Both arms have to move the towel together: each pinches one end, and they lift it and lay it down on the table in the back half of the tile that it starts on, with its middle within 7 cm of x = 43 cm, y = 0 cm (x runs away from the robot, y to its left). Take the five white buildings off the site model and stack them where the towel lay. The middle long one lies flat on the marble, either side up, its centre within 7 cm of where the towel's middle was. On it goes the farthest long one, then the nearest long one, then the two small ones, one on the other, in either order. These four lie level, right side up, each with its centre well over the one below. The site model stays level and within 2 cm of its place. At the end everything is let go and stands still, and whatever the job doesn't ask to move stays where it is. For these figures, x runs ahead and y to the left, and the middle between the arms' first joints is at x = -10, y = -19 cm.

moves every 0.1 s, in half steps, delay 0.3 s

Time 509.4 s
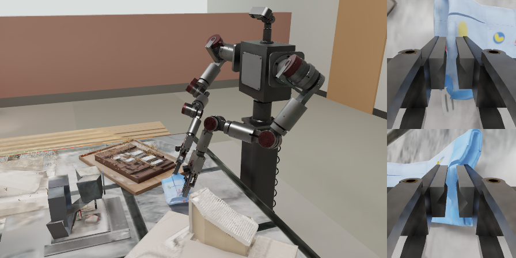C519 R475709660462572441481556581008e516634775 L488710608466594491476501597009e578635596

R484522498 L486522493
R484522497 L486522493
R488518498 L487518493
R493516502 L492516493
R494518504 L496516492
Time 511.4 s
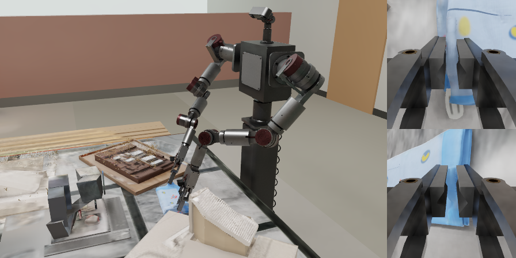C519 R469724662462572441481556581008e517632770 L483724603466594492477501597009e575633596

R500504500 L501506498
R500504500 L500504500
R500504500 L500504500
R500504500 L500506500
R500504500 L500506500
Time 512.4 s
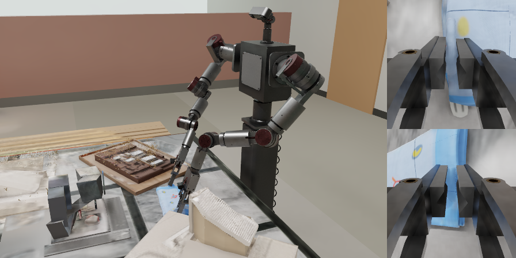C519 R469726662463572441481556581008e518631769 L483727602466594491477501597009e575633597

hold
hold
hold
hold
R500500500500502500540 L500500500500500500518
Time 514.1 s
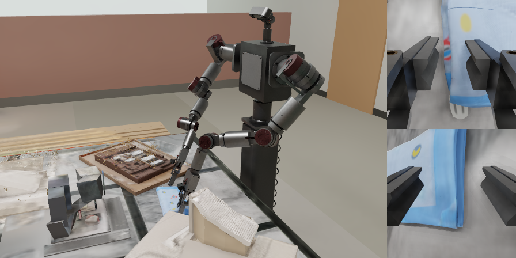C519 R470726662463572441482556581057e518631770 L484727602467594491477501597024e576634596

R481466529 L536444489
R488484521503498503500 L527470490
R494490517 L522480493
R493486514 L521480495
R491486514 L520480496
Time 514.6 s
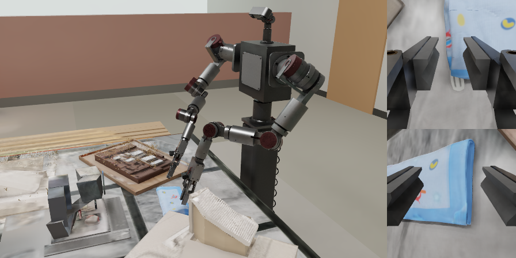C519 R467716666462572442479555581057e514634778 L489714602467594492478501598024e580635592

R493488513501498503500 L518480496
R493488513 L519480494
R493488513 L518480496
R495494509 L511490498
R488476523503498503500 L534462493
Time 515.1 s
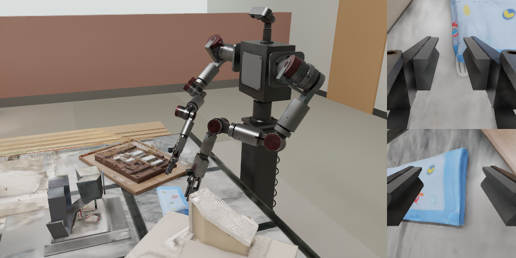C519 R466713669462572442477554581057e511635783 L494708601467594492478500598024e584636589

R480454538505496504500 L562428488
R483468530 L544454488
R492492512 L513490494
hold
hold
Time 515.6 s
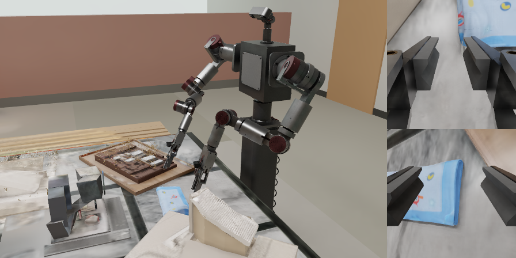C519 R462705675461572443475552582057e508636788 L503697599466594492478500598024e588637587

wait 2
R501502503e501502503
R497504508501498503500e504504508
R494508517503494503500e504506514
R491510525505492504500e505508521
R486514535505492504500e508510526
R483514543506490506500e510512531
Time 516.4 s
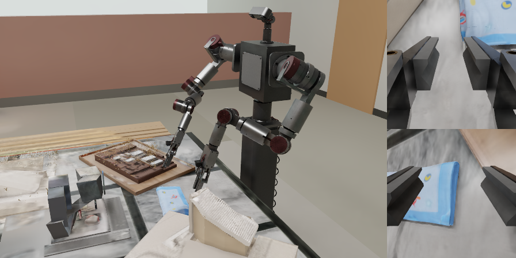C519 R462706676462572443472550582057e508637791 L503697599466594492478501598024e589637586

R478516552508490507500e513512536
R471518558507490509500e513512541
R467518565507488509500e514512545
R464516572509488512500e515512548
R460514577510488514500e517510548
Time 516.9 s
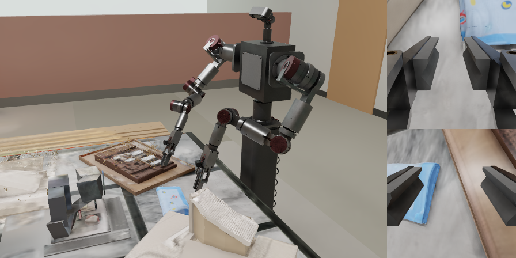C519 R457709687462573443460542581057e511639798 L503697599466594492478501598024e589637586

R458514583512486515500e517508548
R454512588512488515500e517506548
R454510590513490517500e517504548
R454508588513490517500e515502548
R455504586513490517500e514500545
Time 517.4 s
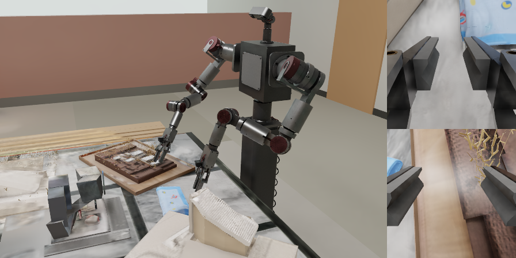C519 R447712706460573445443527578057e515641810 L503697599466594492478501598024e589637586

R458502583511490517500e515500541
R463500576512492515500e515498537
R468500567511494512500e510498531
R475498555509494512500e508498526
R481498542506496508500e506498519
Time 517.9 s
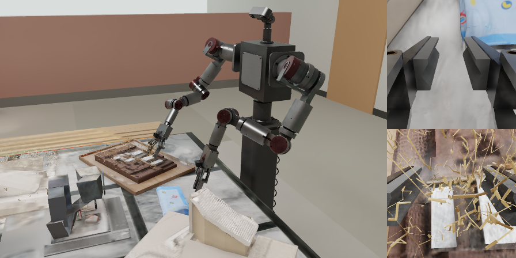C519 R436712726454572449432508573057e518642820 L503697599466594492478501598024e589637586

R489498526505498504500e503498510
R497500509e501500504
hold
hold
hold
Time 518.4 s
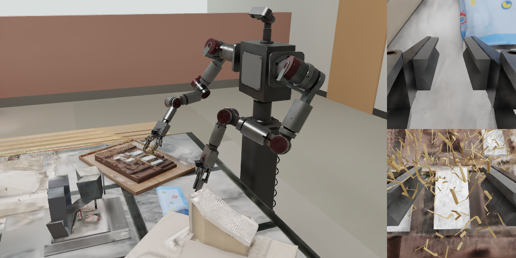C519 R431712735451572451430500571057e520641824 L503697599466594492478501598024e589637586

hold
R500508500
R500514500
R500516500
R500514500
R501512498
R501510498500498500500
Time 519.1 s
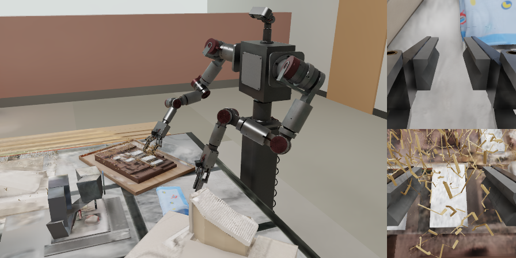C519 R431714735451572452430499571057e520641824 L503697599466594492478501598024e589637586

R501510498
R501510498
R501508498
R501506498
R500506500
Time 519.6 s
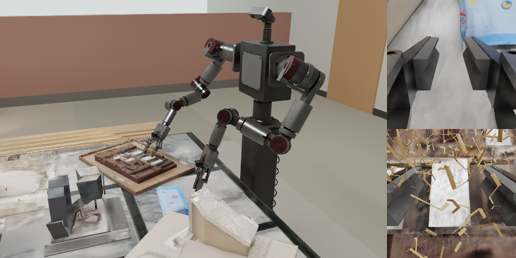C519 R431717735451572451429499570057e519642824 L503697599466594492478501598024e589637586

R500506500
R501506498
R501504498
R501504498
R501504498
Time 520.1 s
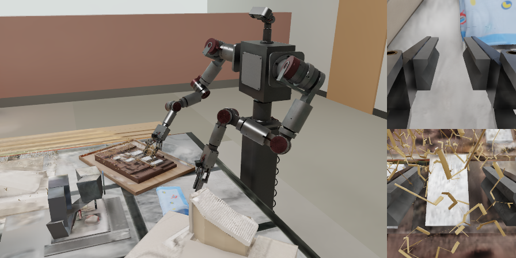C519 R431718735451572451429499570057e519642823 L503697599466594492478501598024e589637586

R500504500
R500506500
R501506498
R501504498498498499500
R501504498
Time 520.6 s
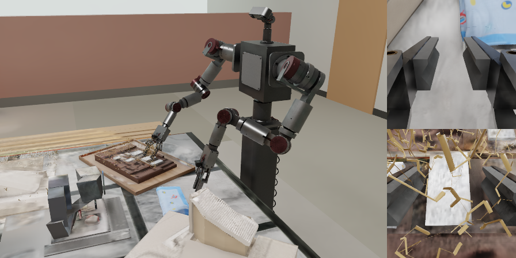C519 R431720735451572451429499570057e519642823 L503697599466594492478501598024e589637586

R500504500
R500504500
hold
hold
hold
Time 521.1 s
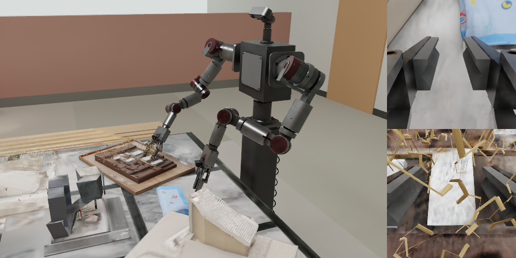C519 R432721735452572450428500570057e519642823 L503697599466594492478501598024e589637586

hold
R498498499499500502471
R498500499499500502471
R500500500500500500481
R500500500500500500488
R500500500500500500488
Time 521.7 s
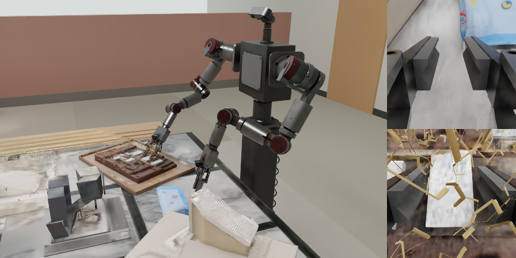C519 R431720734451571449428500570042e519642823 L503697599466594492478501598024e589637586

R500500500500500500488
R500498500
R500494500
R502488501
R502480501
R512456489
R524438479502498501490
R537432468502494501490
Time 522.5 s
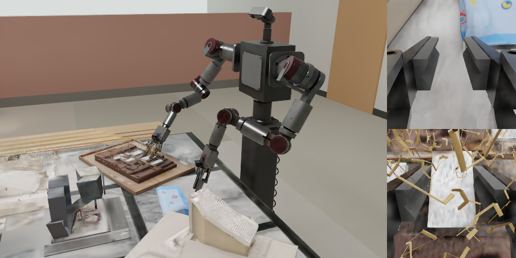C519 R432718734452572450428500570042e520642823 L503697599466594492478501598024e589637586

R545430463500492500490
R548430460500494500490
R546430459500494500490
R528458474
R507488492
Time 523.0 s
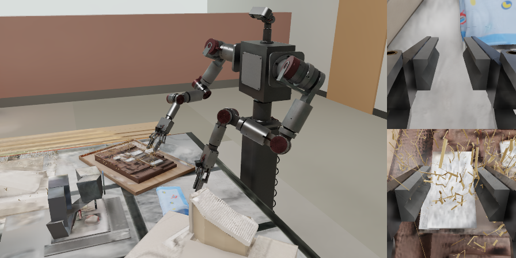C519 R441701727454572448426500567042e521642823 L503697599466594492478501598024e589637586

hold
hold
hold
R505504491e504502495
R523520466499496497490e507506479
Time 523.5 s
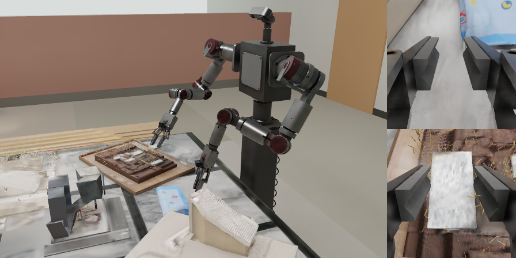C519 R445696723455572447424500565042e523643820 L503697599466594492478501598024e589637586

R550540429498488495490e512508460
R579556396495482490490e514510441
R605562369495478490490e519508426
R628564352495474490490e523506415
R650560343496470492490e528500408
R665552344495468496490e531494405
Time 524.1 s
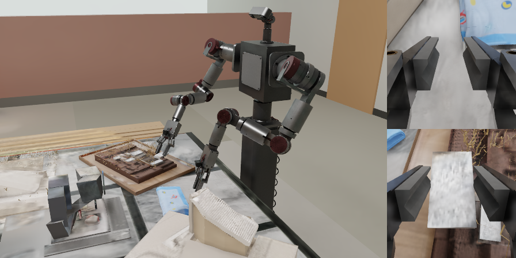C519 R459708705465573442418506557042e526644810 L503697599466594492478501598024e589637586

R672542354497466501490e535490406
R669534373499466504490e535484411
R659522390498466506490e537480420
R641514412499470508490e533478431
R615508432499476508490e529480442
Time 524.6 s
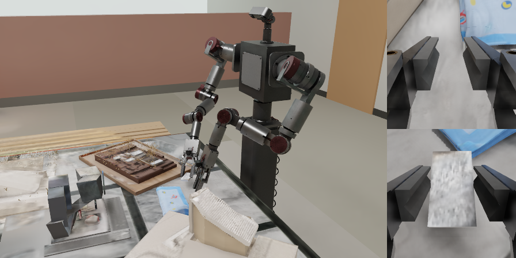C519 R499723669484573434405507530042e533643789 L503697599466594492478501598024e589637586

R582504452499482508490e523484459
R550500473500490506490e515490476
R521498488e505496491
R506498496
hold
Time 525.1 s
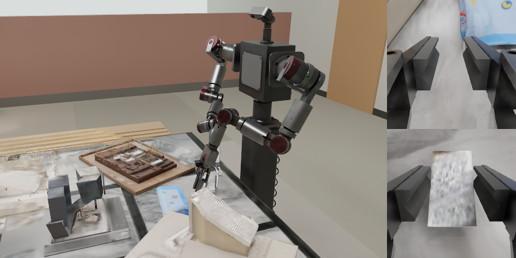C519 R525726654492572431401500512042e539639776 L503697599466594492478501598024e589637586

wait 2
R500502500
R500504500
R500504500
R500504500
R500504500
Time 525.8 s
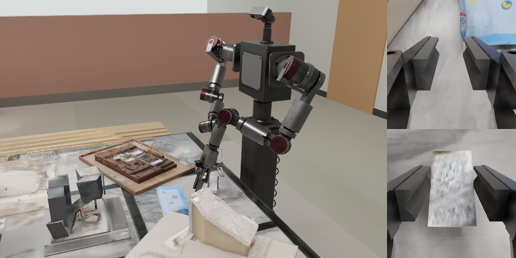C519 R525726654492572431401499511042e540639774 L503697599466594492478501598024e589637586

R500506500
R500506500e487500500
R500504500e485500499
R496504499
R498504499
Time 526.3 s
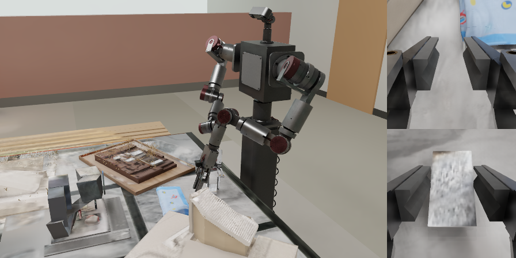C519 R526727654492572431401500511042e539638774 L503697599466594492478501598024e589637586

R500504500
R500506500
R500506500
R501504498
R501504498
